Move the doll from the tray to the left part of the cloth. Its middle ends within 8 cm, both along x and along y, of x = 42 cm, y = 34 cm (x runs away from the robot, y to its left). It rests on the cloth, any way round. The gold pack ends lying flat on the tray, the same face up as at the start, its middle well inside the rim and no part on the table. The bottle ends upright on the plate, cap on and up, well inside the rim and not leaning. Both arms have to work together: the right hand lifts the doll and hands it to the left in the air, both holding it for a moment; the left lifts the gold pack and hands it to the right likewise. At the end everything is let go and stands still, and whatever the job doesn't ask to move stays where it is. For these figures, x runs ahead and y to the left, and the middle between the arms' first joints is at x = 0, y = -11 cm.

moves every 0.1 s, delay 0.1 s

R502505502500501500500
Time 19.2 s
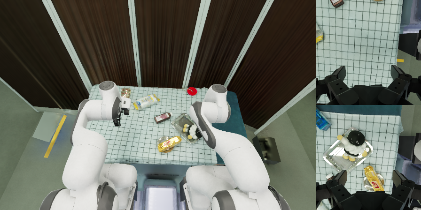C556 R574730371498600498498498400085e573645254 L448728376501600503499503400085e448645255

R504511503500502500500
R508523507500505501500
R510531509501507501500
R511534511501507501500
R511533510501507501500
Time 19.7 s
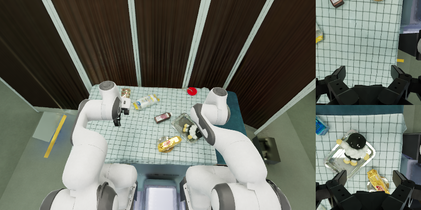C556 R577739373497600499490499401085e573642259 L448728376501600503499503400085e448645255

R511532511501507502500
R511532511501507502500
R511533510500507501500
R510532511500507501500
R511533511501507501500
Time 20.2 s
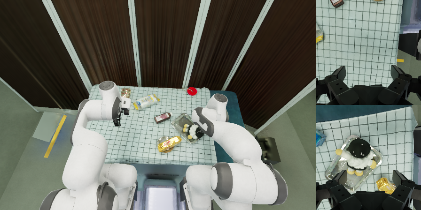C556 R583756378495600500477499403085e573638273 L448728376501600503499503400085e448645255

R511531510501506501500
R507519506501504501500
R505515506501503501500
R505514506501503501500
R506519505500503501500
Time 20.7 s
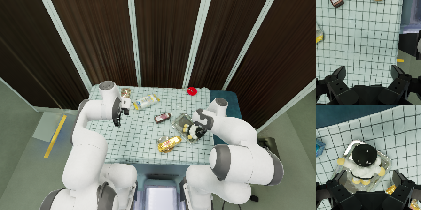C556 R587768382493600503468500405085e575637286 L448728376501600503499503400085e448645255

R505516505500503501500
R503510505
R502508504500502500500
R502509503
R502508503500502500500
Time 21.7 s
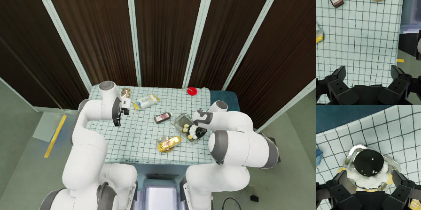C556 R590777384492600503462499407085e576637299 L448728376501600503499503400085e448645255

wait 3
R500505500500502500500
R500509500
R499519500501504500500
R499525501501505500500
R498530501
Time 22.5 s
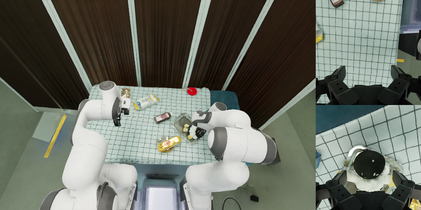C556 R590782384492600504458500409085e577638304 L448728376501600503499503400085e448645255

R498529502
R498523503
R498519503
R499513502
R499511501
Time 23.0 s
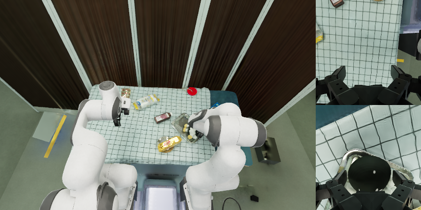C556 R589795384492600504456500410085e577642317 L448728376501600503499503400085e448645255

R500505501500500500460
R500502501500500500460
R500500501500500500460
R500500500500500500460
R500501499500500500460
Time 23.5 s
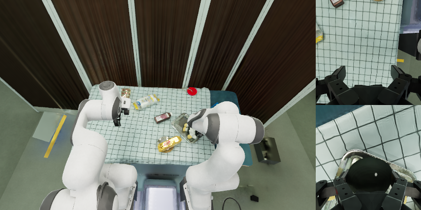C556 R589797385492600504456500410068e576643320 L448728376501600503499503400085e448645255

R500501499500500500460
R500495499500500500460 L502502501
R500490499 L505503503500500498500
R499476499 L511507506500500496500
R498465501 L515510509500500495500
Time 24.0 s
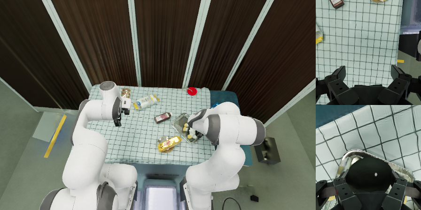C556 R589795385492600504456500410068e576642317 L449729376502600503499503400085e448644256

R498471500 L511508507500500496500
R493476500499499500490 L512508507500500496500
R487476501499497500490 L515509508500500495500
R488476503 L513509507500501496500
R483480503500497500490 L513510508500500495500
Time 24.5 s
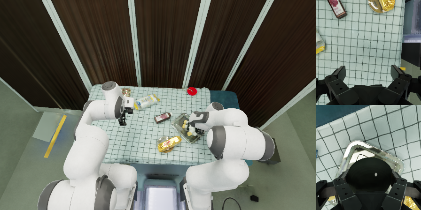C556 R585780386492600503459500409068e576638303 L456733380510600502499502400085e446642262

R478489503500496499490 L516509509500500494500
R467490506500495500490 L521514511499501493500
R466490506500494500490 L521515513499500493500
R469494505500494500490 L519512513500500493500
R468495507500494500490 L519511511500500493500
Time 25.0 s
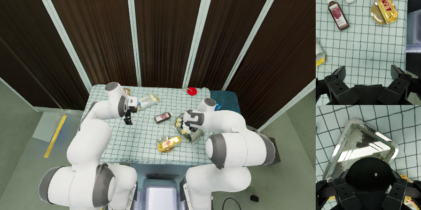C556 R572775388492600503467500405068e574637298 L465739384520598501499501400085e445639271

R466495507500494500490 L521513511500500493500
R467494507500494500490 L520514512500501493500
R467494506500494500490 L520513512500501493500
R468495506500495501490 L520512512500500493500
R468495507500495501490 L520512512500500493500
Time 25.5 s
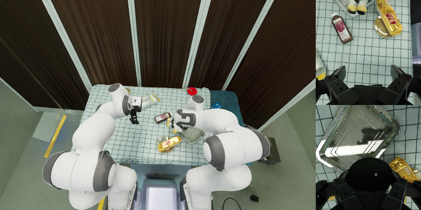C556 R554773390492600502479500402068e571637299 L475746389532595500498501400085e444637281

R468495507500494500490 L520513512500500493500
R467495507500494500490 L520513512500500493500
R468495507500494500490 L519512512500500493500
R482497504499497500490 L512507508500500496500
R486497504500498500490 L509506507500500497500
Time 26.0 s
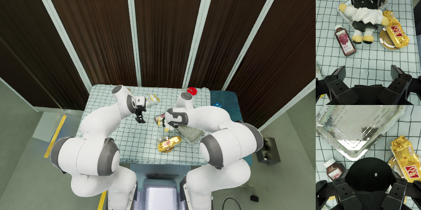C556 R538771393491600501489500401068e568638303 L485753394543591500498501400085e446637292

R486496504500497500490 L510505506500500496500
R481496504500496500490 L511507506500501496500
R484497503 L508507507500500497500
R494498503 L504502504
R496498502500499500490 L503502503
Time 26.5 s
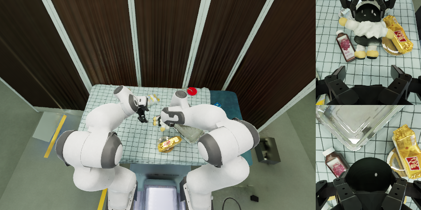C556 R531770395491600500494500400068e567638305 L490755397547588499498500400085e448637298

R494498502 L504502502500500499500
R492498503500498500490 L505503503
R492498502 L504503504500500498500
R493498502500498499490 L504503504
R493497502 L504503503
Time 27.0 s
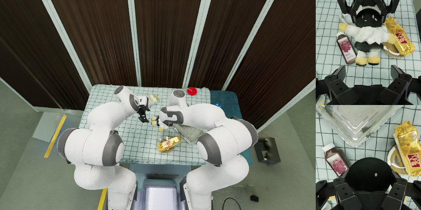C556 R528770395491600500496500400068e566639306 L491756397549587499497500400085e448637300

R494498502 L503502502
R498499502 L501500502
hold
R501498501
R500498501
hold
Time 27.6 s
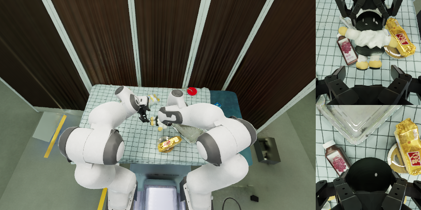C556 R526769396492600500497500400068e566639307 L492757398549587499498500400085e449637301

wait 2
L502504499500499499500
L503508498
L507518496500498500500
L510523495500496500500
L514527496501497500500
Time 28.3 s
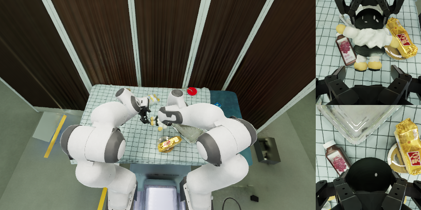C556 R526769396492600500497500400068e566639307 L494761397550587500500500400085e450637304

L514526498
L512521501
L511517502
L508511502
L506509500
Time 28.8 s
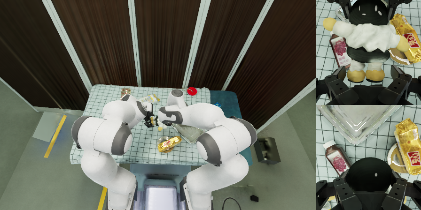C556 R526769396492600500497500400068e566639307 L500773396550587501502500400085e455639312

L503504500500499500460
L502501500500499500460
L502500500500500500460
R500499502 L502500498499501500460
R499499502 L502501497499501500460
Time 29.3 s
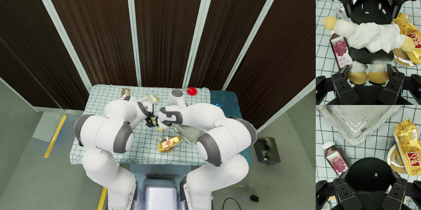C556 R526769395492600500497499400068e566639307 L501775397550587502503501400069e456640313

R499499502 L502501497499500500460
R499500501 L501501496499500500460
R499500501 L501501496
R499499502 L501501497
R499499502 L501500498
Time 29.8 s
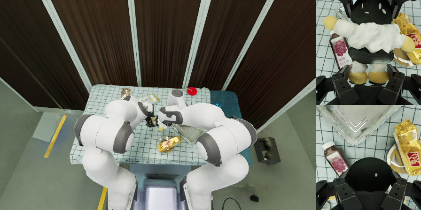C556 R526769395492600499497499400068e566639307 L501775397550587502503501400069e456640314

R499499502501500501517 L501500498
R499499502501500501517 L501500498
R499498502501500501517 L502500498
R500499501500500500510 L501500498
R501494500 L494500499
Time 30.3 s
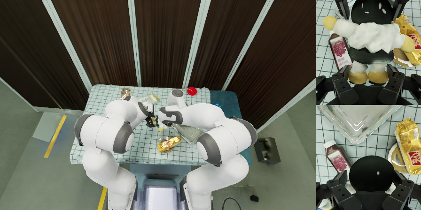C556 R526769396491600501497500400084e566639306 L501775397550587502503500400069e456640313

R502490499 L487500500
R505476499 L475500500
R508467499 L467500500
R507478496 L476497503
R513487493499502505500 L478496505
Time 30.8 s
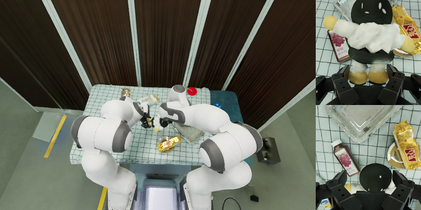C556 R527758397491600501497501400084e568637299 L492776396550587501502500400069e454640313

R522491492500504509500 L473499504
R534491490502505513500 L461499504
R533498487502505515500 L461498504
R531509487501505516500 L466498504
R532509490502506516500 L465500504
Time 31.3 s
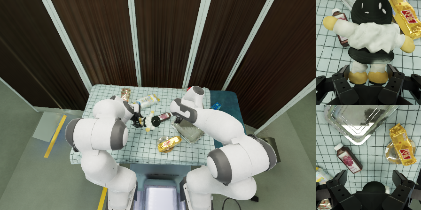C556 R539753394471596506487502401084e573637288 L476776396550587501502500400069e450639313

R531505490502506516500 L463500504
R531505489502506516500 L463500504
R530507488501505515500 L464500505
R529505490502505515500 L464500505
R521504491501504512500 L463500505
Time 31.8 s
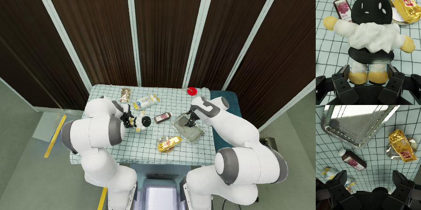C556 R556755391447584515474501403084e579637284 L459777396550587501502500400069e446640314

R514503492501502508500 L463499504
R503503495500500503500 L463500504
R499503497 L463500504
R498503496 L463500504
R498503496 L463500504
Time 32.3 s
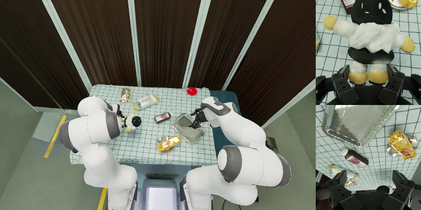C556 R562755390440578519471501404084e581637284 L441778397550587501503500400069e443641318

R498503496 L463500504
R499502498 L463500504
L463500504
L462500504
L462500504
